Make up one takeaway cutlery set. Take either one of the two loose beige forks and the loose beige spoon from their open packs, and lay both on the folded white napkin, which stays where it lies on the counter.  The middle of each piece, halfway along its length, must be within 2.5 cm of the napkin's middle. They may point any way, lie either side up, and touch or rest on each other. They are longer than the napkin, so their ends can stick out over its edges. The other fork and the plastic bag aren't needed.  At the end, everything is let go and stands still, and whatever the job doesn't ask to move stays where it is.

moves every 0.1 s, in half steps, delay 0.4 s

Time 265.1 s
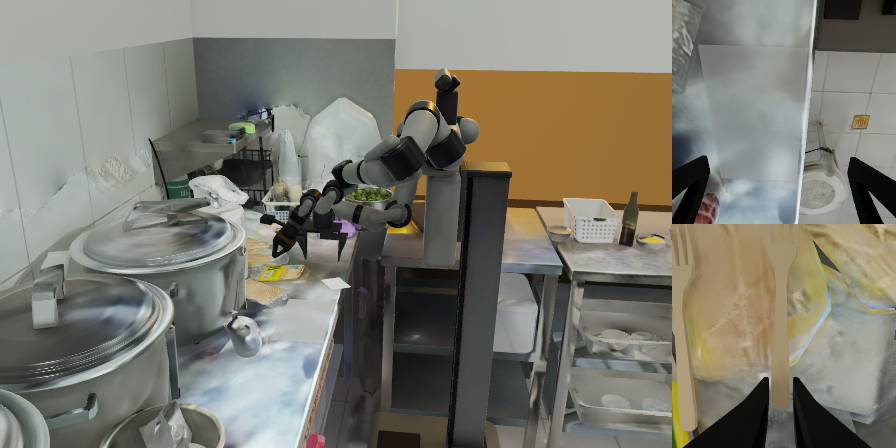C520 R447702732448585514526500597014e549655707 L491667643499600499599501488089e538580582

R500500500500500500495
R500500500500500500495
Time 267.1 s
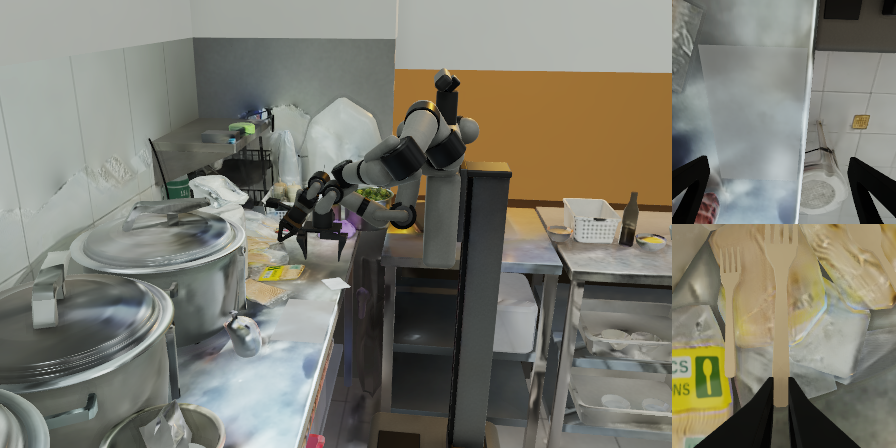C520 R454687728446584509516500599009e555658712 L491667643499600499599501488089e538580582

R541502474500476500500
R546510479502478498500
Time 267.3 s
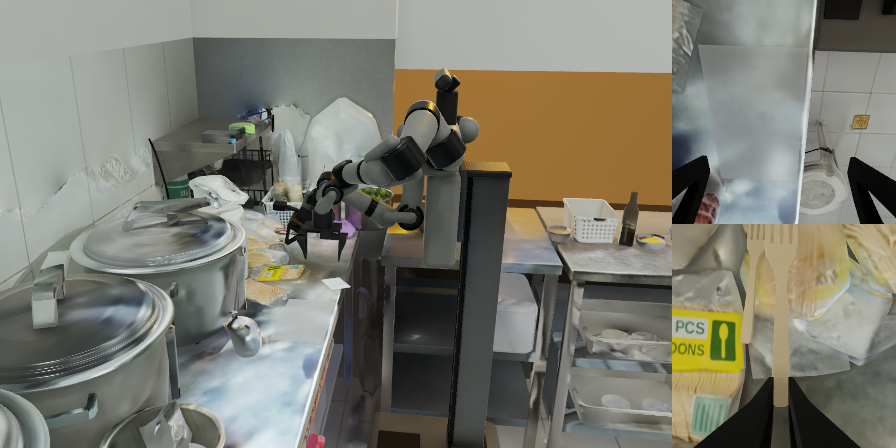C520 R460688725446584503505500600009e560660718 L491667643499600499599501488089e538580582

R553504464500470498500
R542502472500478498500
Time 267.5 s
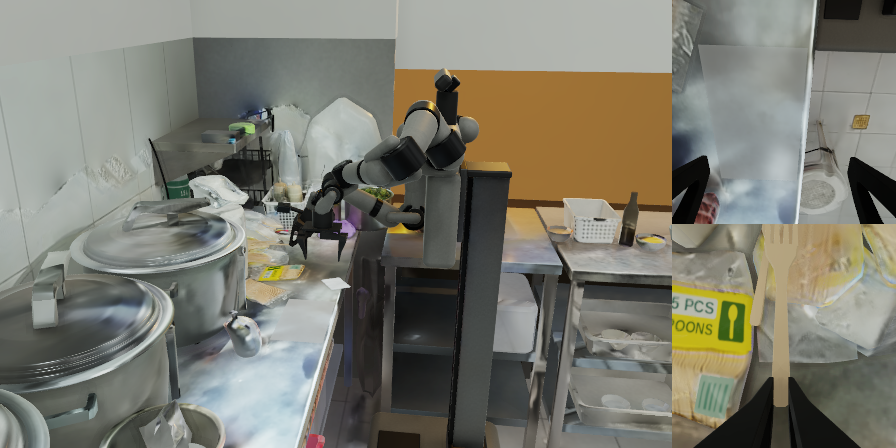C520 R463688722446584498497500600009e564661722 L491667643499600499599501488089e538580582

R543506478500478498500
R553502464498468500500
